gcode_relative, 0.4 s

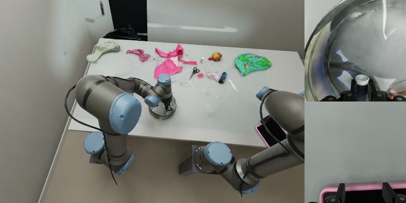R 282 -728 38, 1 5 -100, 44 -90 -4, 57. L 318 -63 24, -10 -13 -99, 92 37 -14, 19. Camera -175 11 1036, 47 3 -88, 8 -100 1

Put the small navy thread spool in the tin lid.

T1 G91 G1 X-54.5 Y-25.5 Z50.4 A15.3 B-2.1 C-21.4 S58.2
T2 G91 G1 X7.7 Y15.6 Z62.9 A0.0 B0.0 C0.0 S0.3
